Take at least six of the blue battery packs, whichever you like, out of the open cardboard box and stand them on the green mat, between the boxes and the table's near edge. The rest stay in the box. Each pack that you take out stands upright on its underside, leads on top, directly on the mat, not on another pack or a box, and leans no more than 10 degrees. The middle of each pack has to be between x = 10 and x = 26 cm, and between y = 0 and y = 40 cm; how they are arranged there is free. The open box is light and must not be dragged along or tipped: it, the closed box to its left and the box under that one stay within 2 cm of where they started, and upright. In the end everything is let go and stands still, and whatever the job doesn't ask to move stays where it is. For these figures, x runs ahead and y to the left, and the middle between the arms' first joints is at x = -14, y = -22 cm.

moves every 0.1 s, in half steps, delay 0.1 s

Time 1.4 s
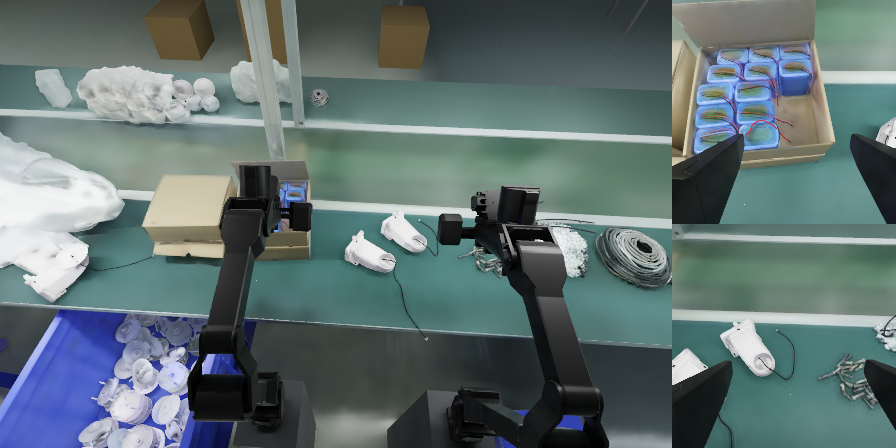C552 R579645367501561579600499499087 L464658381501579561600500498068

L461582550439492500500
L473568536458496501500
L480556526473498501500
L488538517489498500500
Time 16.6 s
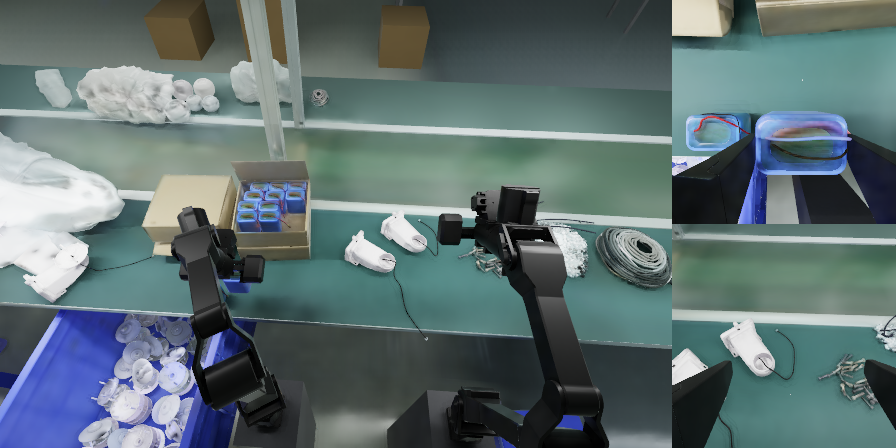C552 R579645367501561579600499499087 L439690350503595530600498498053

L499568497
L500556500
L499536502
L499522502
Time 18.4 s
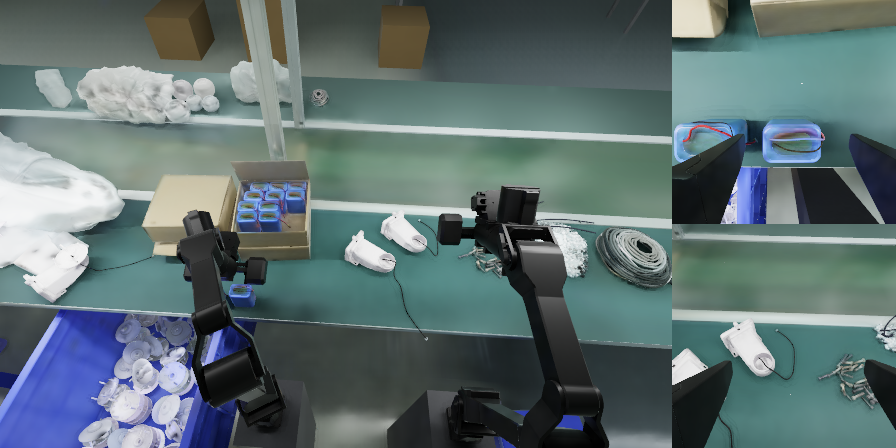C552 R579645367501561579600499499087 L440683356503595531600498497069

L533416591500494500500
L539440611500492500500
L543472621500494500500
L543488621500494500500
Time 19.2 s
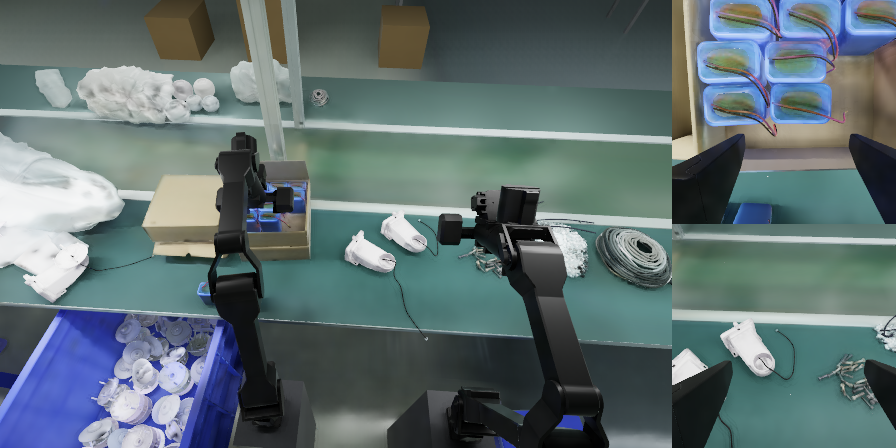C552 R579645367501561579600499499087 L454673396500595531600499502069

L511526529
L504520515
L500510504
hold
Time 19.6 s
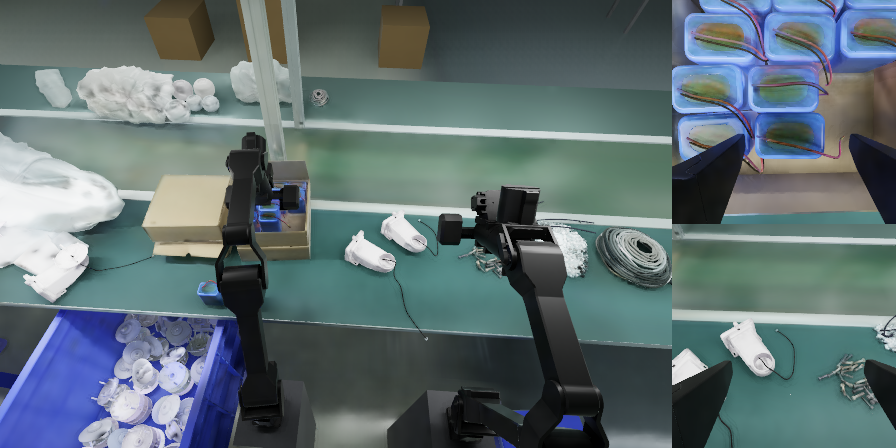C552 R579645367501561579600499499087 L455677399500595531600499503069

hold
hold
L501510498
L503520497
L503526499
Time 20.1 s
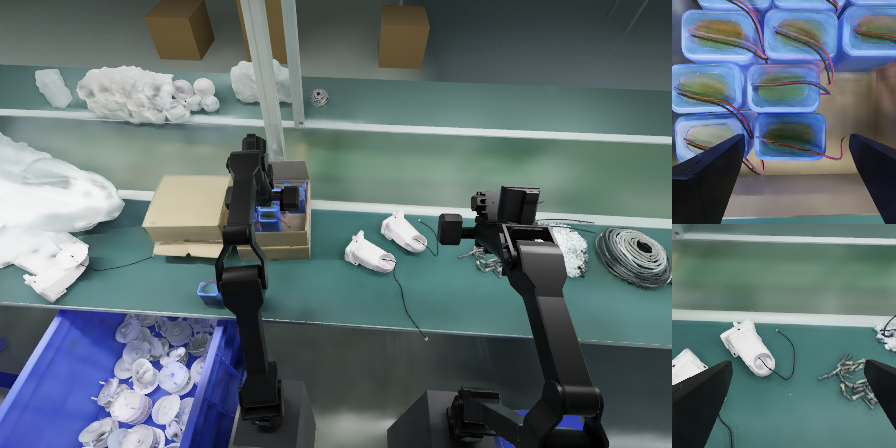C552 R579645367501561579600499499087 L455679399500595530600499503069

L503522499
L502516501
L503514499
L512508498
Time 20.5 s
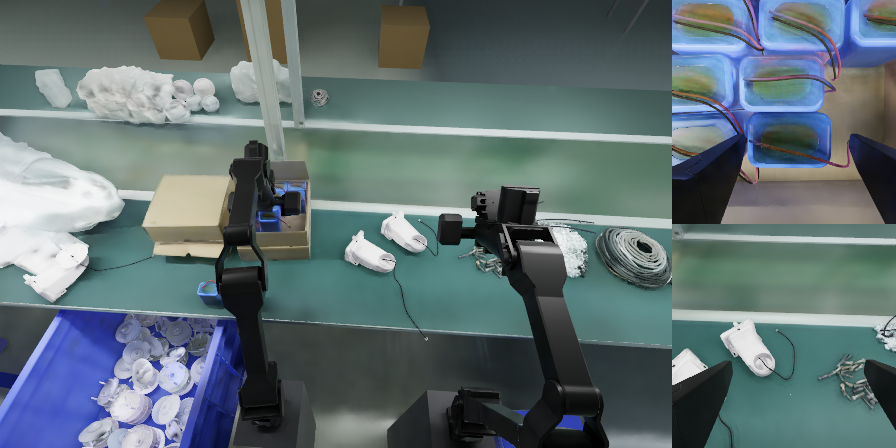C552 R579645367501561579600499499087 L456683399500595531600499503069

L522504501
L519506502
L511512500
L505512498500500500465
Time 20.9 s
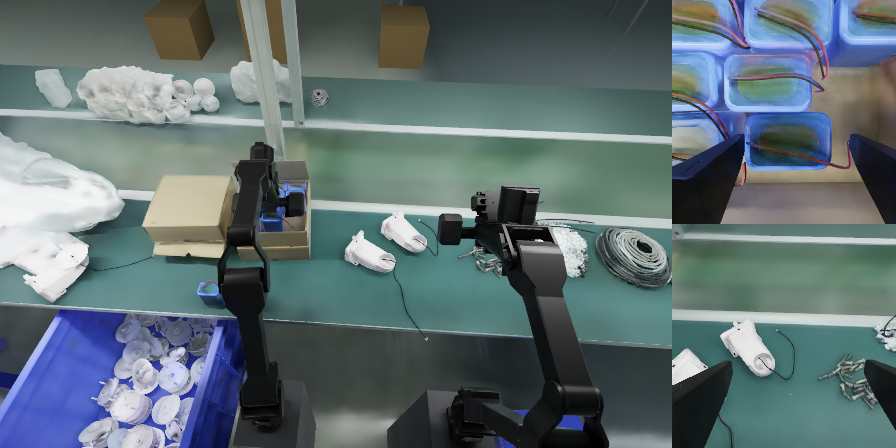C552 R579645367501561579600499499087 L458684399499595531600500503069

L503506499502500501465
L504502500500502500479
L502502501500502500482
L502502501500500500482
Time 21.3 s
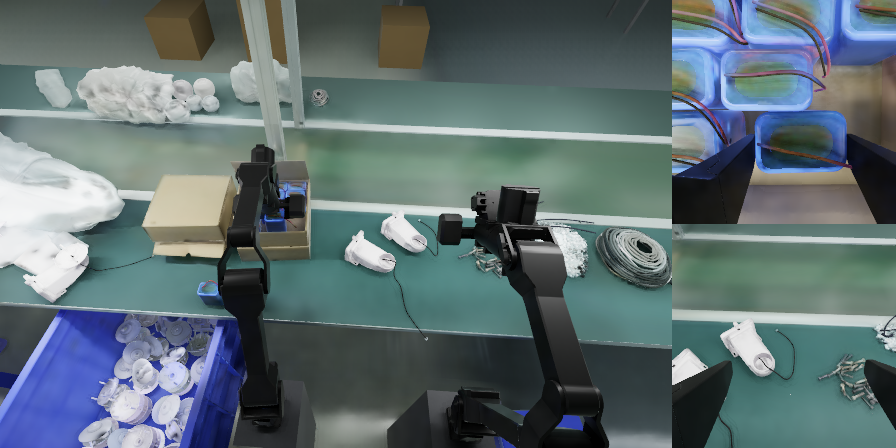C552 R579645367501561579600499499087 L458685399498595531600501503053

L503500499498500499482
hold
hold
L500484496
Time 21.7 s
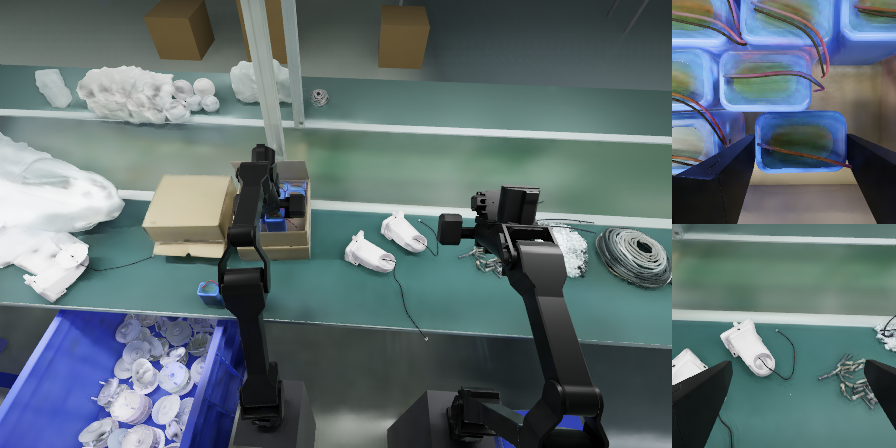C552 R579645367501561579600499499087 L458685399499595531600500503053

L500468489
L501428478504500500490
L501398472509500500490
L499394467513500501490
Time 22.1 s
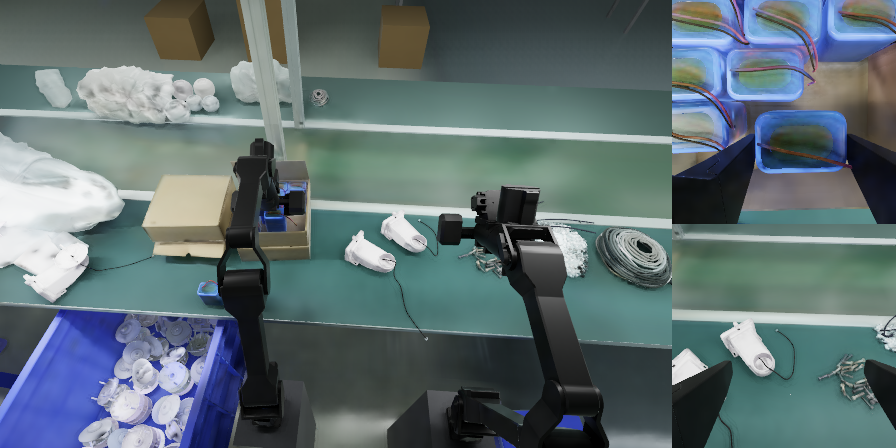C552 R579645367501561579600499499087 L459674396500595532600500503053

L500406465513500501490
L499434443508500501490
L500454419
L501486393
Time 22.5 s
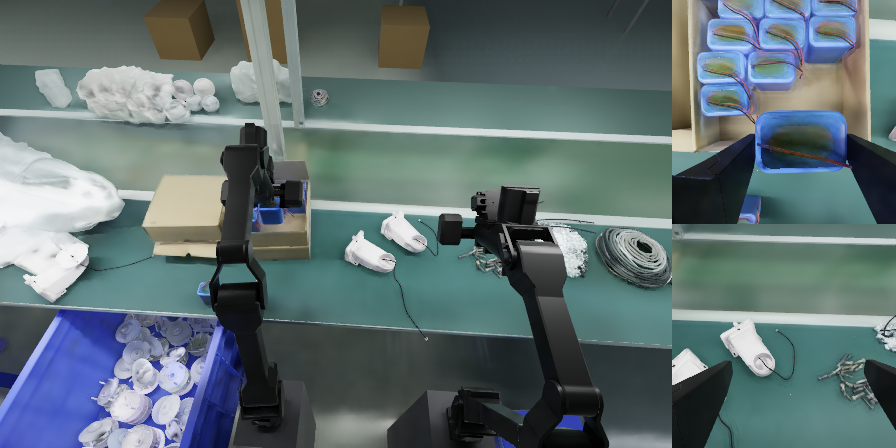C552 R579645367501561579600499499087 L459659385499593537600500502053

L501506378500502500490
L500536380498506499490
L499554388497506501490
L499582412491506500490
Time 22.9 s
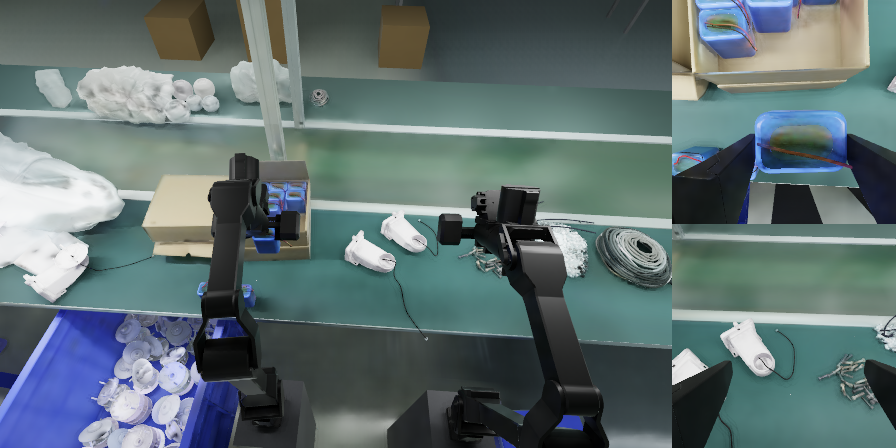C552 R579645367501561579600499499087 L460665361501593536600499499053

L499600432488504502490
L499610456491502500490
L499608471
L497596486
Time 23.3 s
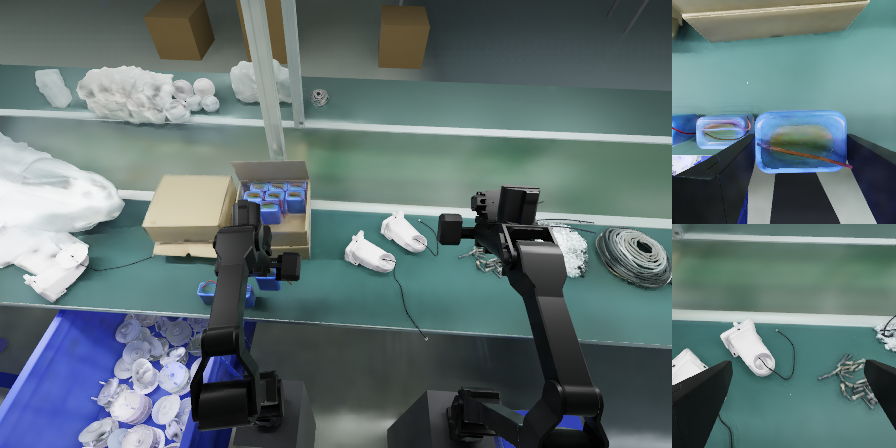C552 R579645367501561579600499499087 L460686350501595531600499497053

L498584495
L498564499
L497552501
L499532502
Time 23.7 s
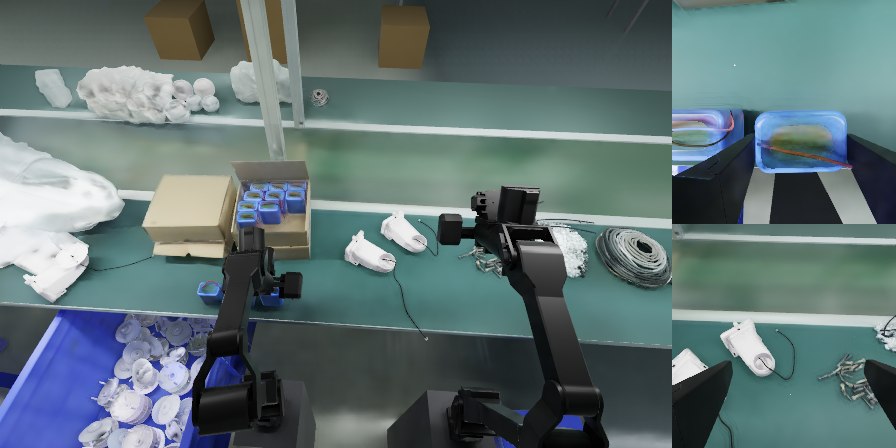C552 R579645367501561579600499499087 L460701349501595531600499497053

L499520502
L499508502502502501517
L497506501502500501517
L499502502500500500515
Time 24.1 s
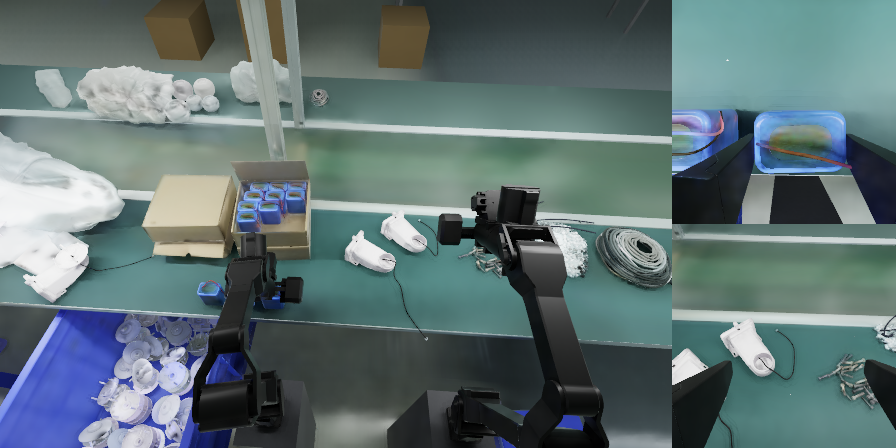C552 R579645367501561579600499499087 L460704349502595532600499496072

hold
hold
hold
hold
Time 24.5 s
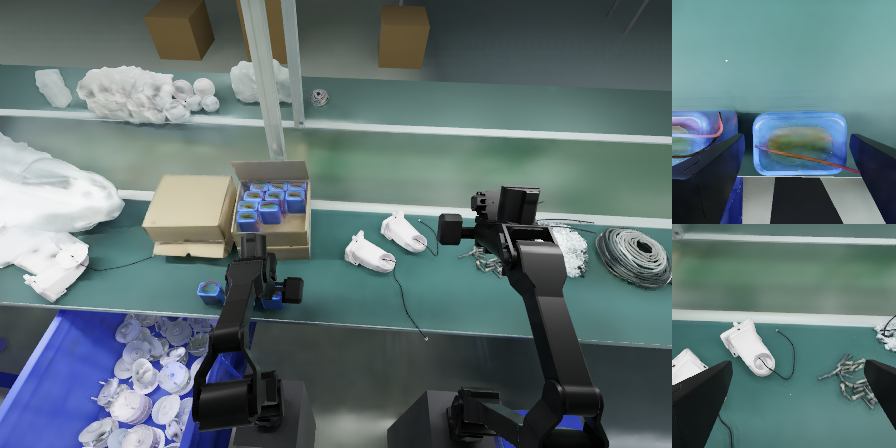C552 R579645367501561579600499499087 L460704349502595532600499497069

hold
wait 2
L499482502
L500464504
L499426513
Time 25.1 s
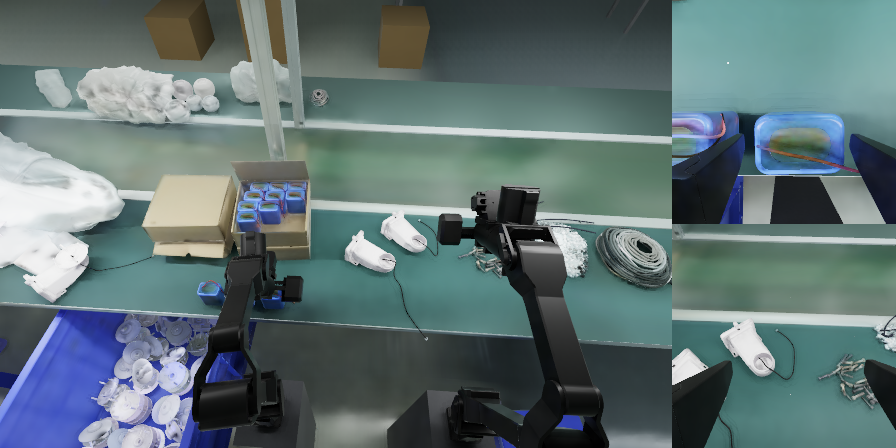C552 R579645367501561579600499499087 L460701349502595531600499497069

L498396521
L496384544502498501500
L493388560
L491410586504496500500
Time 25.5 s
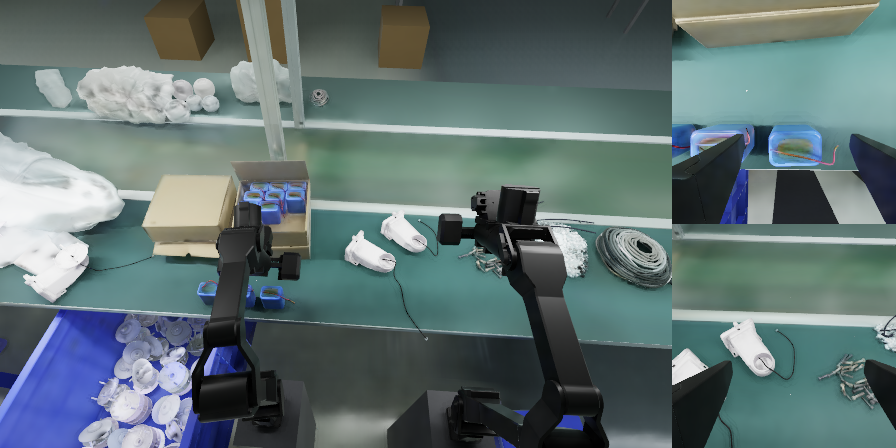C552 R579645367501561579600499499087 L459679358501595532600499497069

L489432604506496501500
L489460622506494501500
L489478626506494501500
L488494623504494500500
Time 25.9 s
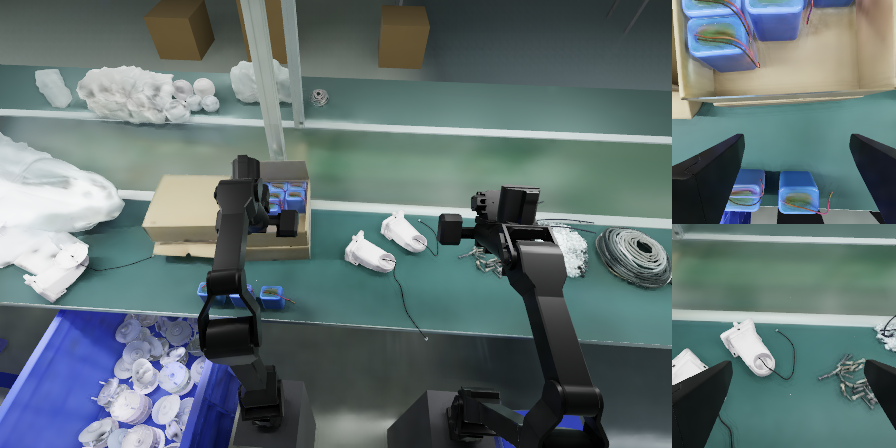C552 R579645367501561579600499499087 L457670381500593536600500501069

L486500616504496500500
L489508600
L492514588
L494522565
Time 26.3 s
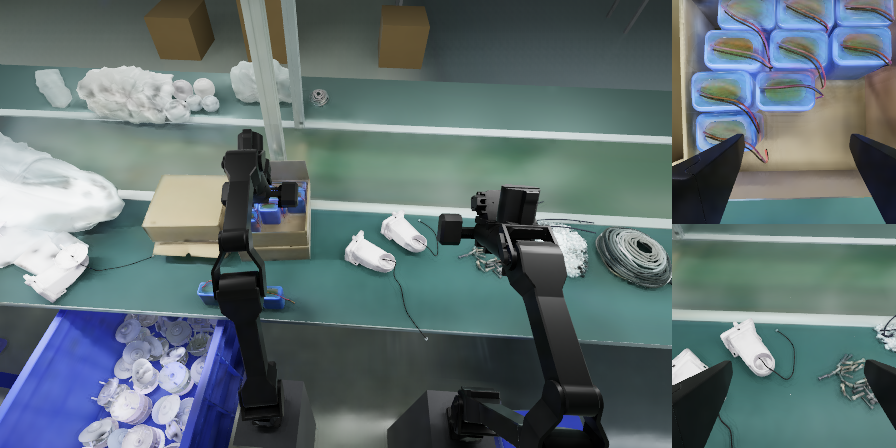C552 R579645367501561579600499499087 L455672403499593537600500503069

L495528546
L498524525
L498518514
L500506504
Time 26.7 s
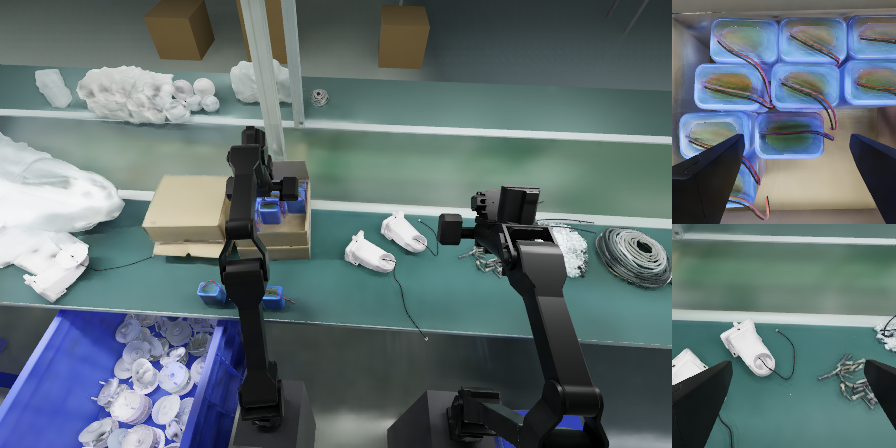C552 R579645367501561579600499499087 L454677409499593537600500503069

hold
hold
hold
L501510498
L503520499
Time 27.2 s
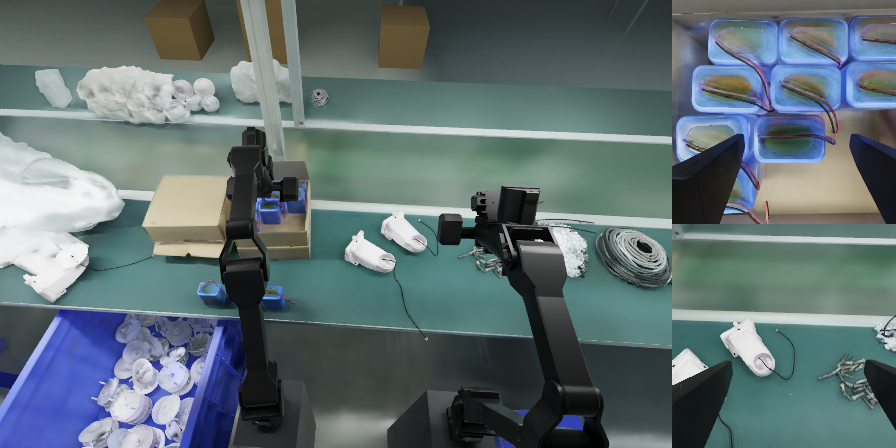C552 R579645367501561579600499499087 L454678409499593537600500503069

L503524499
L502522501
L500516500
L500514500
